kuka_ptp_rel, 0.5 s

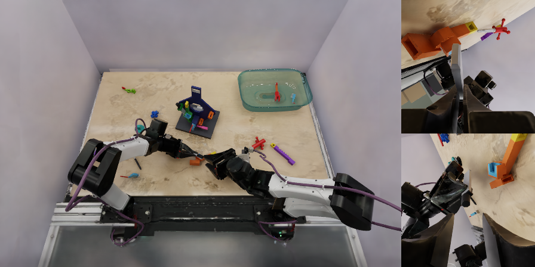R joints 63 63 20 12 24 106, 186 -21 117, 71 52 -47, -42 -23 -88, 41. L joints -25 91 39 -4 45 -94, 230 39 85, 5 -81 -59, 81 -31 50, 6. Camera -155 12 954, 48 0 -87, 0 -100 0

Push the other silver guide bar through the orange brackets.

R: PTP_REL {A1 -1.72, A2 5.71, A3 1.18, A4 4.50, A5 -1.06, A6 -0.91}
R: GRIP(42.0)
L: PTP_REL {A1 0.00, A2 -0.01, A3 0.00, A4 -0.35, A5 0.00, A6 0.11}
L: GRIP(0.0)
